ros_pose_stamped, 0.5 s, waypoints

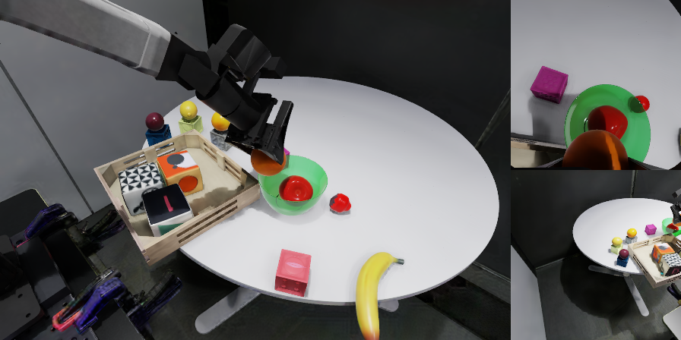R 456 -149 145, 64 -15 -75, 4 -97 23, 67. Camera 126 -430 484, 55 52 -65, 68 -73 0
pose: {position: {x: 0.4559, y: -0.1487, z: 0.1453}, orientation: {x: 0.933, y: 0.057, z: 0.339, w: 0.103}}
gripper: {position: 0.0668}

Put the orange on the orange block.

pose: {position: {x: 0.3775, y: -0.2866, z: 0.1730}, orientation: {x: 0.865, y: -0.263, z: 0.365, w: 0.221}}
gripper: {position: 0.0606}
